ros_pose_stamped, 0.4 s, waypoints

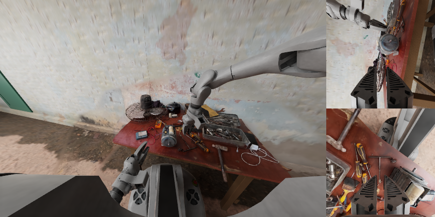R 262 -144 103, 16 6 -98, -34 94 0, 25. L 156 130 91, 95 -31 0, -6 -17 -98, 36. Base. Camera -244 23 561, 89 0 -46, 1 -100 0
right_pose: {position: {x: 0.2616, y: -0.1440, z: 0.1027}, orientation: {x: -0.172, y: 0.981, z: 0.014, w: 0.087}}
right_gripper: {position: 0.0251}
left_pose: {position: {x: 0.1562, y: 0.1301, z: 0.0909}, orientation: {x: -0.466, y: 0.533, z: -0.605, w: 0.364}}
left_gripper: {position: 0.0365}
base: {forward: 0.0000, left: 0.0000, turn_left: 0.000}

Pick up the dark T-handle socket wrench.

right_pose: {position: {x: 0.2789, y: -0.1436, z: 0.0165}, orientation: {x: -0.173, y: 0.981, z: 0.015, w: 0.087}}
right_gripper: {position: 0.0261}
left_pose: {position: {x: 0.1564, y: 0.1301, z: 0.0908}, orientation: {x: -0.467, y: 0.532, z: -0.606, w: 0.363}}
base: {forward: -0.0001, left: -0.0001, turn_left: 0.000}
